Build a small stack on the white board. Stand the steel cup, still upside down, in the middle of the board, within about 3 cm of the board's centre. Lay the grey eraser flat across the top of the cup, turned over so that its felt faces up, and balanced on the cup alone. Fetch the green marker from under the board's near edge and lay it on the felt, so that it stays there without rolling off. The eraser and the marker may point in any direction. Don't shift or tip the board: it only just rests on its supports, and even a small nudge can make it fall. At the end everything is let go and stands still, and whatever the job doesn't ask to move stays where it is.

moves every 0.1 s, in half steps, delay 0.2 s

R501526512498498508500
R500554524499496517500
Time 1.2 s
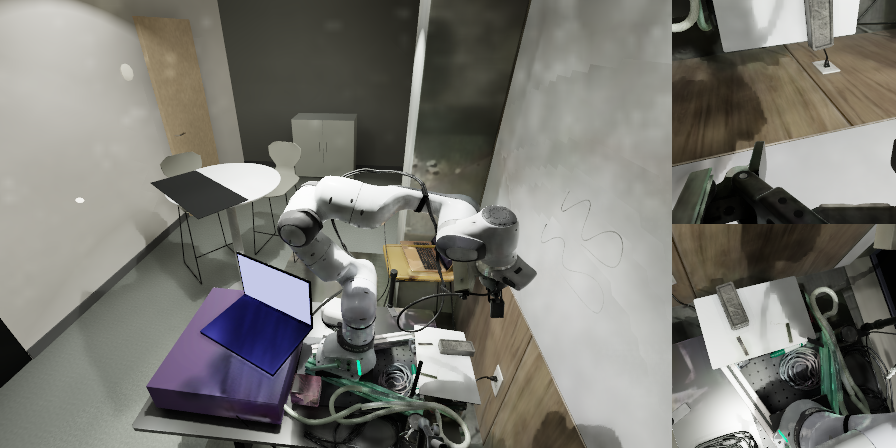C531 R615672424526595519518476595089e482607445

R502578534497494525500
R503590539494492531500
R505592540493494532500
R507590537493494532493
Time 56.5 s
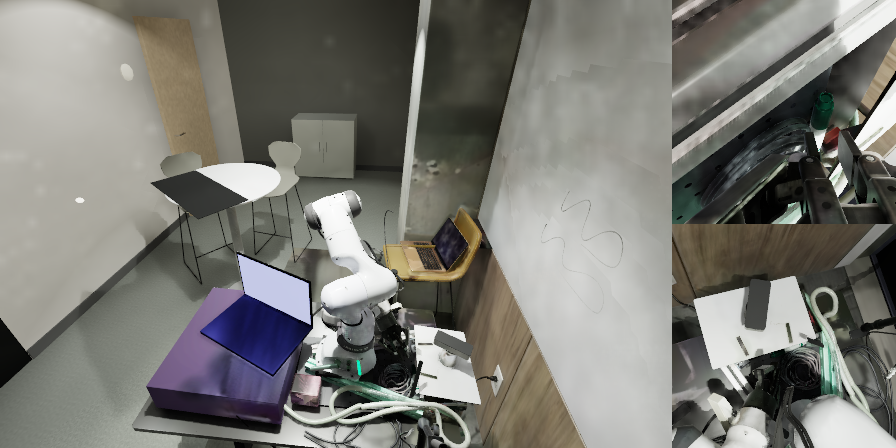C531 R566763447546563437581441500021e498643516

R513500506
R509500504
R504500502
hold
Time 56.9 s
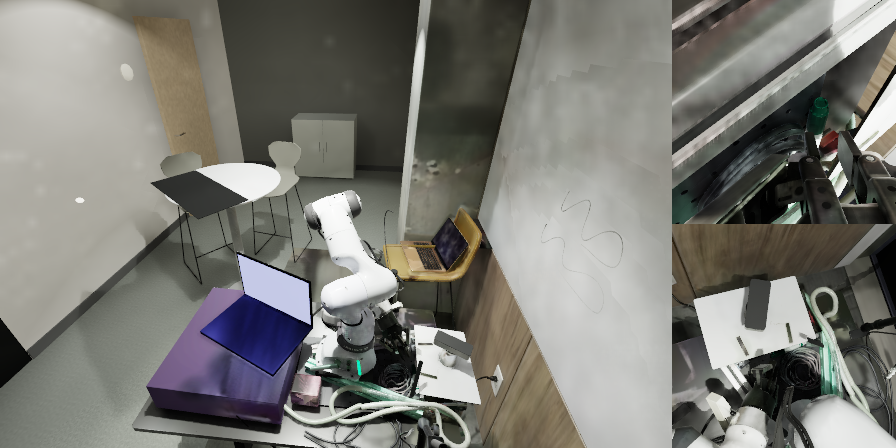C531 R568763448547563438580440500021e498643516

hold
hold
R505506494500502500500
R509512486500504500500
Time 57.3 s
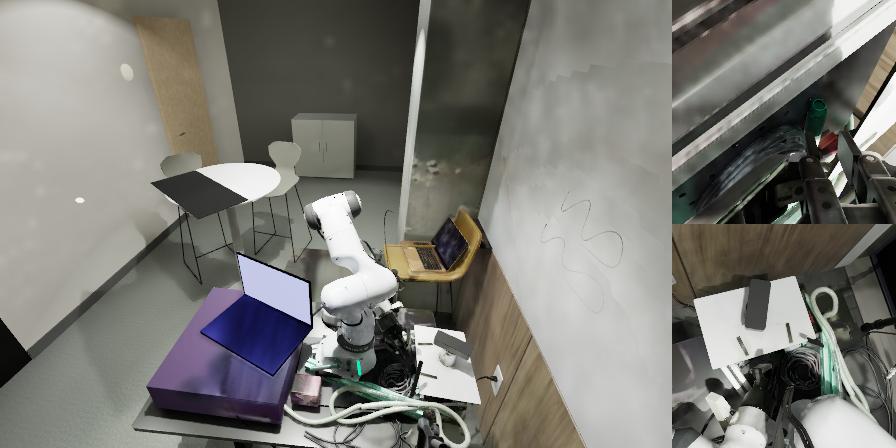C531 R568763448547563439580440500021e498644516

R512518479498506499500
R514520476498506499500
R517522475498506499500
R515520478e526528519
R512514484e524520514
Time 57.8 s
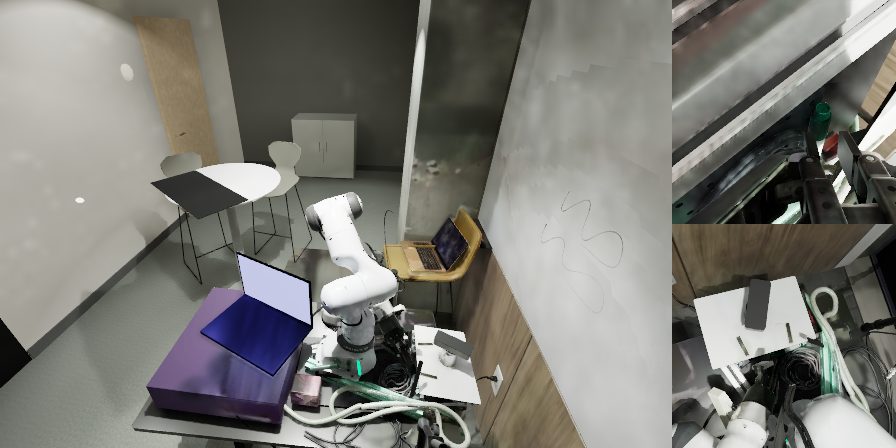C531 R569765446546563438580440498021e500646518

R508514488
R505512489500504500500
R505508489
R509510491
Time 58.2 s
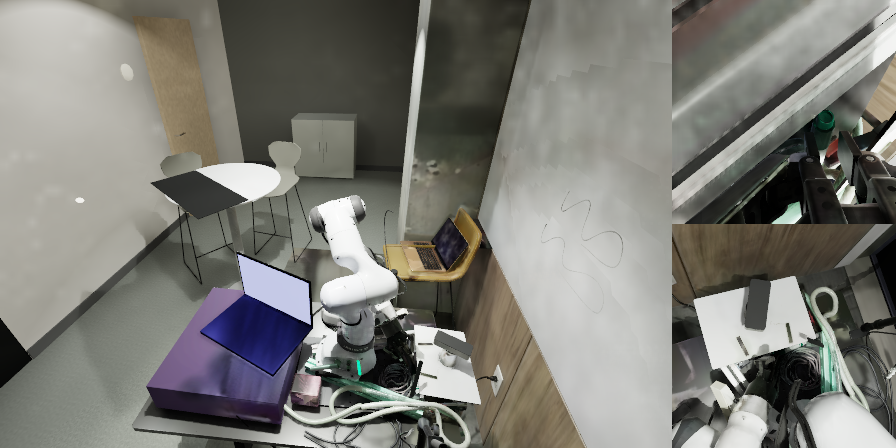C531 R571768443545563437580440497021e503650520

R509510491
R508508493
R507504495
R505502498
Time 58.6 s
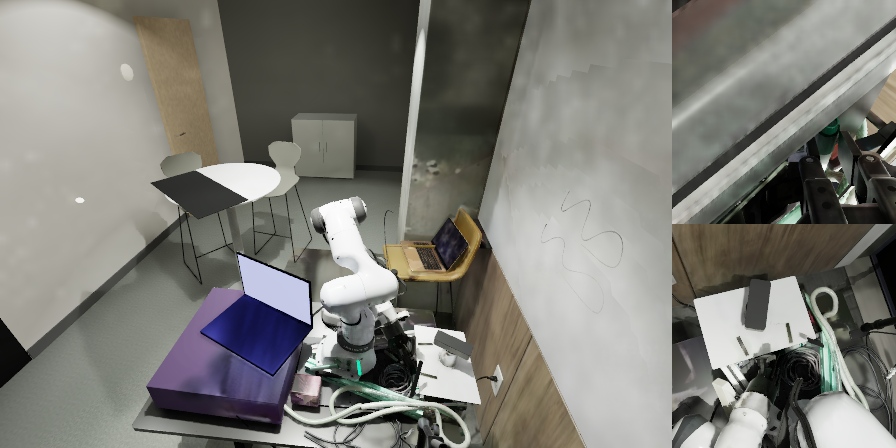C531 R572770442544563436580440496021e504652521

R504502500
R504502502
hold
hold
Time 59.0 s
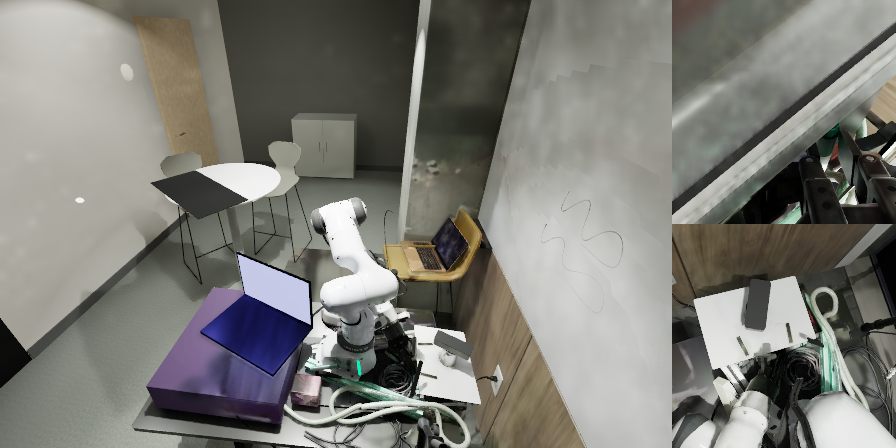C531 R573770441545563436580440496021e504653521

hold
hold
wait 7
R500500500499498502479
R500500500499498502479
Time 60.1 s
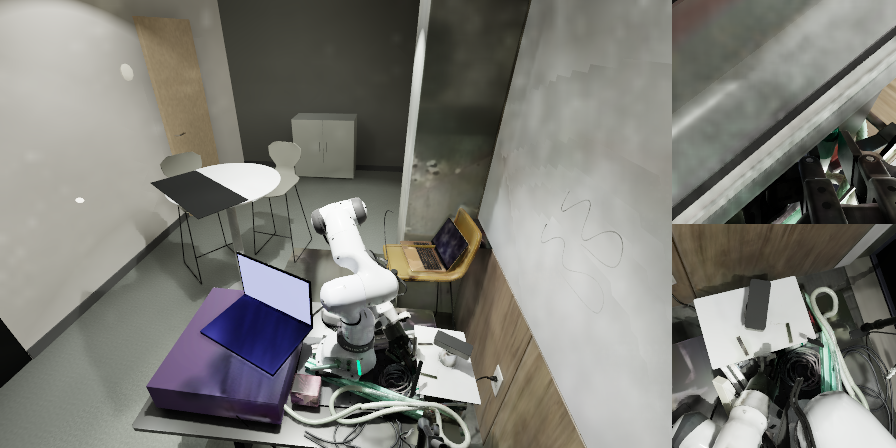C531 R573770441544563436579439496021e504653521

R500500500499500502482
R498500499499500502483
R498500499499500502483
R498500499500500500483
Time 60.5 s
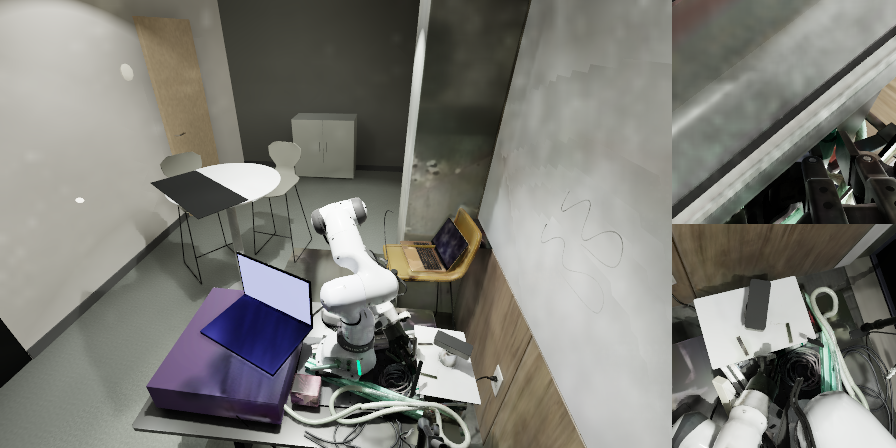C531 R573770441545563436580440496018e504653521

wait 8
R493490505
R485480513
R479468521499500502490
R471458528
R465446536499496506490
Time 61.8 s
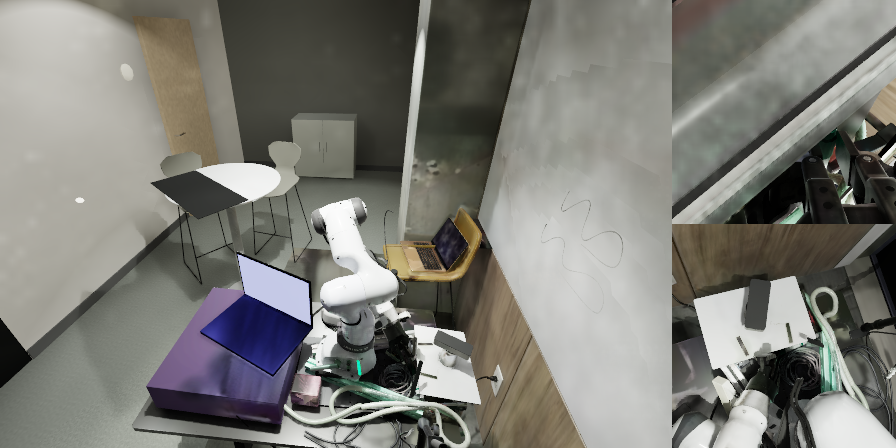C531 R573770442545563436580440496018e504652521

R460438538498494508490
R457432539498488514490e497394445
R456428541498484519490
R466432535497478521490
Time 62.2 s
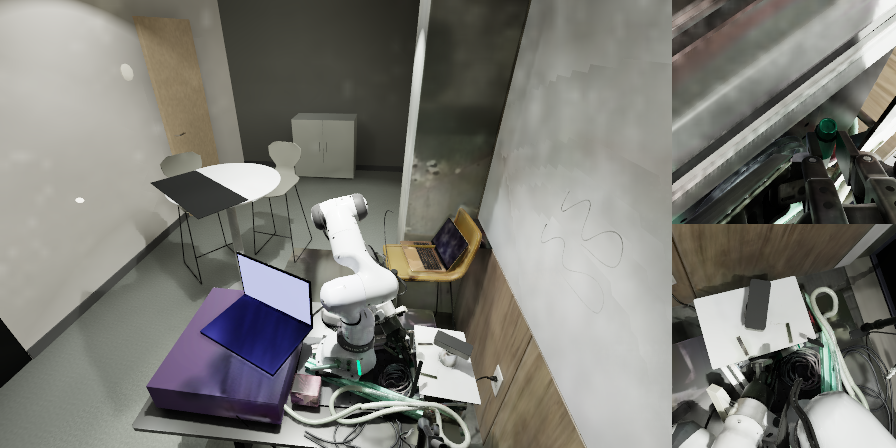C531 R570765446545563437581441500018e504646519

R474438527494474522490
R484444519492470521490
R496448513490468522490e477436445
R501452512490464522490e474442448
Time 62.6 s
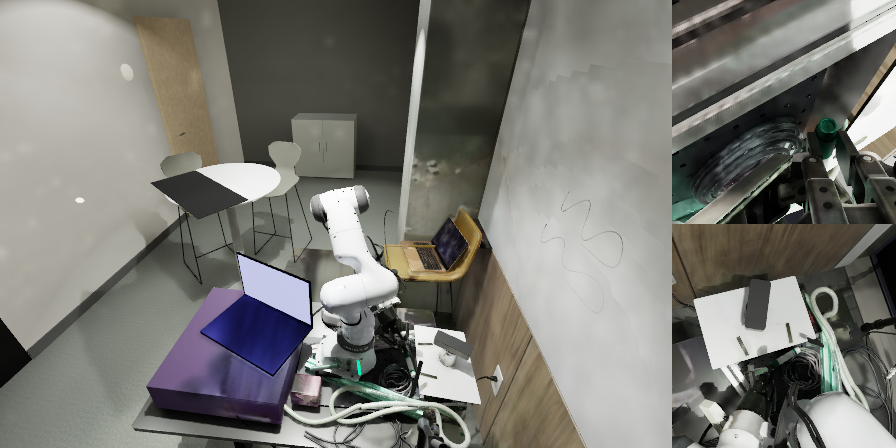C531 R566759452545566440586450510018e504635513

R504454511490464522490
R499456506490466522490
R502454505489464523490
R518438495484464524490e503430433
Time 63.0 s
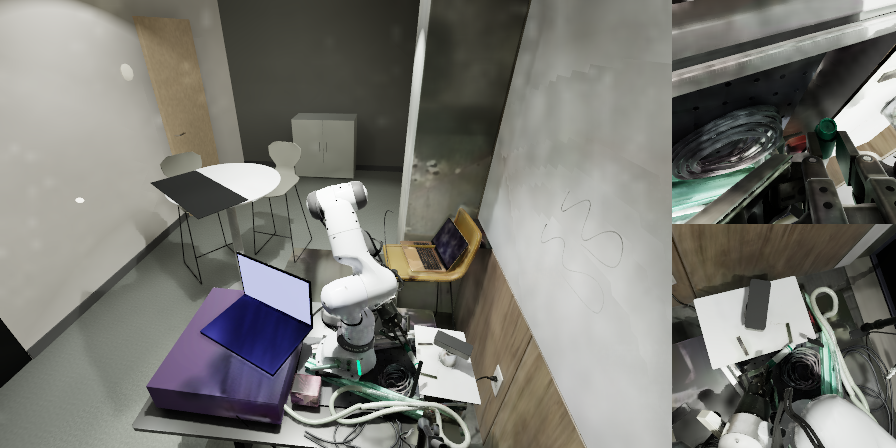C531 R567755454548568444588460527018e502628507

R529422485483464523490e515422423
R546398469477468520490
R554384457474470521490
R568386455480472524490
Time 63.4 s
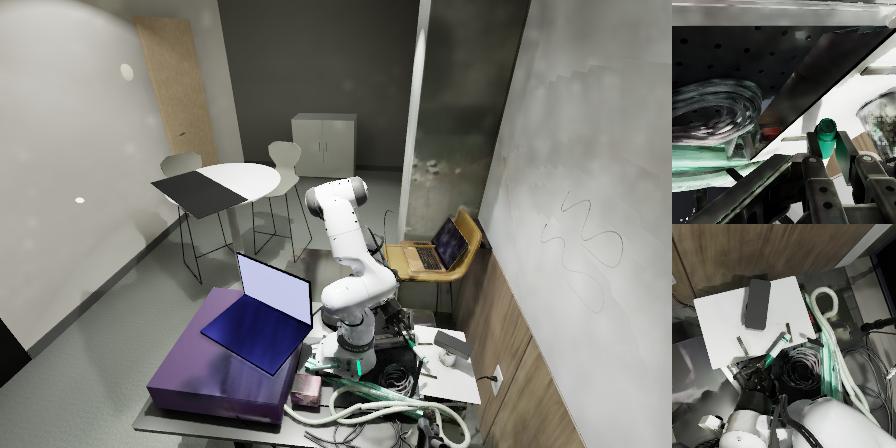C531 R572748454550568447585473545018e502622501

R582394459485470526490
R578426475496470527490
R568454488501474525490e540436402
R547482494506478525490e539452423
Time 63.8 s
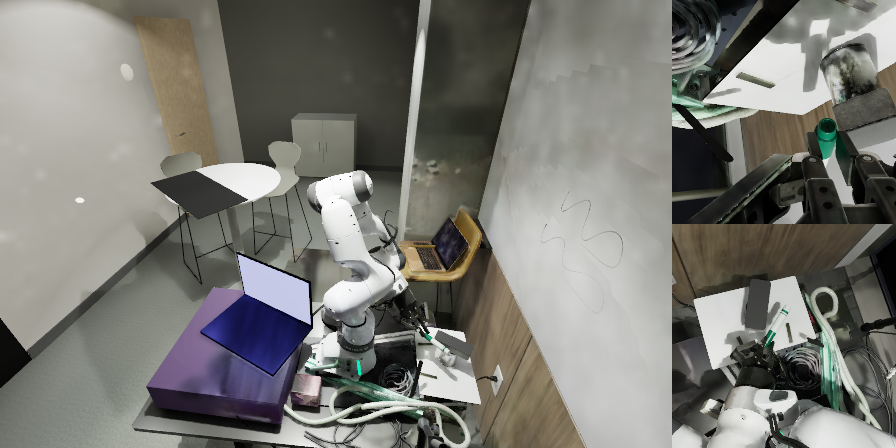C531 R584733450552567447580483558018e505612490

R530500501507482523490
R524504509506484516490
R520506514506486512490e507490481
R515508514506488510490e499496493
